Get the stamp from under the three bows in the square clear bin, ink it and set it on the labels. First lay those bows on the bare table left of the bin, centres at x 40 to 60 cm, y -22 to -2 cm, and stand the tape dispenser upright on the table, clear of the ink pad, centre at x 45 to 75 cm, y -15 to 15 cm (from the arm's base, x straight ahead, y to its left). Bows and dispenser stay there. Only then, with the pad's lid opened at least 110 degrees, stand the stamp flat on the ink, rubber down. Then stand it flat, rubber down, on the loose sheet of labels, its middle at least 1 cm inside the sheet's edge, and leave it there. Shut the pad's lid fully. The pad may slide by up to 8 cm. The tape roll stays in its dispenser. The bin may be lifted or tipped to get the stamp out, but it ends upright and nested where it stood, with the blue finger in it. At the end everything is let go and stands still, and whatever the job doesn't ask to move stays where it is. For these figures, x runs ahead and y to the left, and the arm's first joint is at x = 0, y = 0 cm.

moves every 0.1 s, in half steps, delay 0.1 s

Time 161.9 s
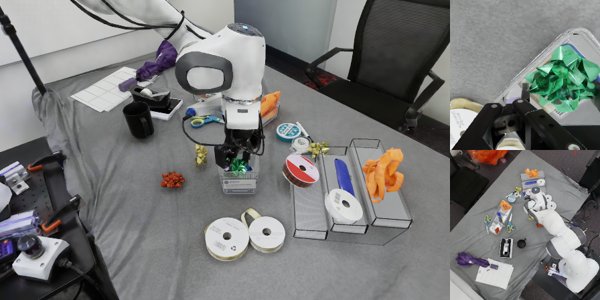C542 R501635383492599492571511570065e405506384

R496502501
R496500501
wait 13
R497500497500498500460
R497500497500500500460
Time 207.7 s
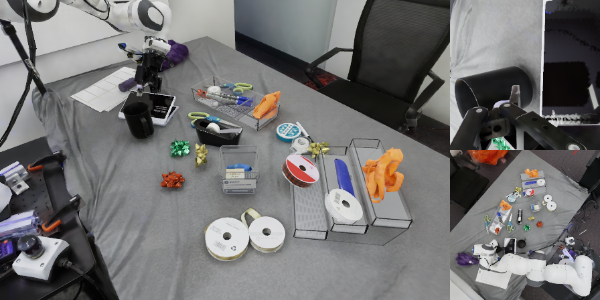C542 R419638475480570432520571568083e378536431

hold
R496486493
R492474486
R489460478
R488450472
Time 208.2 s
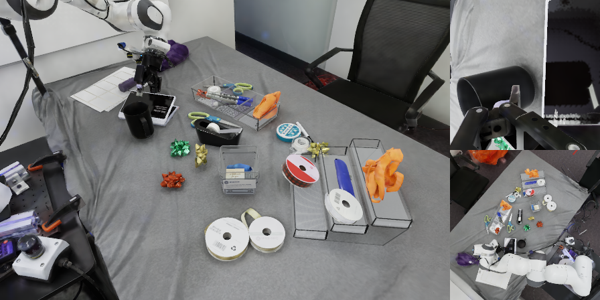C542 R419636474480570432520571568083e378534430

R486446467
R485448463
R484454461
R484460459
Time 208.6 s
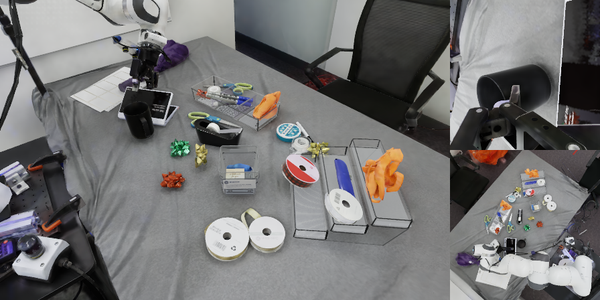C542 R417629471480571432520571568083e376525428

R487472468
R491484478
R494492487
R498498492
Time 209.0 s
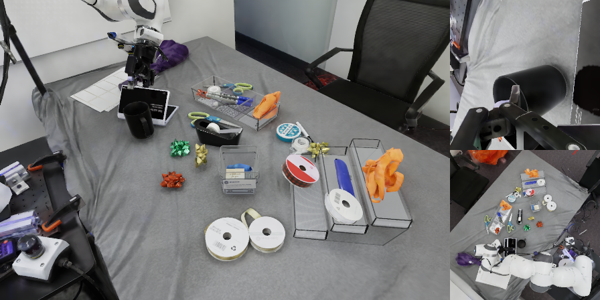C542 R416625467480571432520571568083e375518426

R499500496
hold
hold
hold
